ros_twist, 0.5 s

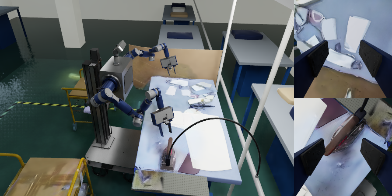R 527 -379 206, 28 -27 -92, -72 -70 -1, 64. L 458 483 220, 30 4 -95, -94 -14 -30, 53. Base. Head 6 52. Camera 646 -1526 1284, -18 81 -56, 98 22 0

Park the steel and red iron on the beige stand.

right_twist: {linear: {x: 0.044, y: -0.053, z: -0.073}, angular: {x: 0.23, y: 0.11, z: -0.79}}
right_gripper: {position: 0.062}
left_twist: {linear: {x: 0.000, y: 0.000, z: 0.000}, angular: {x: 0.00, y: 0.00, z: 0.00}}
left_gripper: {position: 0.053}
cmd_vel: {linear: {x: 0.000, y: 0.000}, angular: {z: 0.000}}
head: {pan: 0.00, tilt: 0.01}
